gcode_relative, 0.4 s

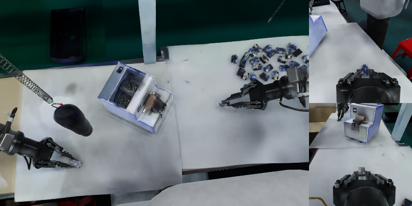R 339 -237 43, 4 77 -64, 100 -5 -1, 18. L 214 261 15, -33 -69 -64, -90 43 0, 17. Camera 121 23 879, 28 -3 -96, -12 -99 0

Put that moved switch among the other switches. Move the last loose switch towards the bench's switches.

T1 G91 G1 X19.1 Y-40.7 Z-0.2 A0.0 B-0.1 C-1.1 S0.0
T2 G91 G1 X0.0 Y0.0 Z0.0 A0.0 B0.0 C0.0 S0.0
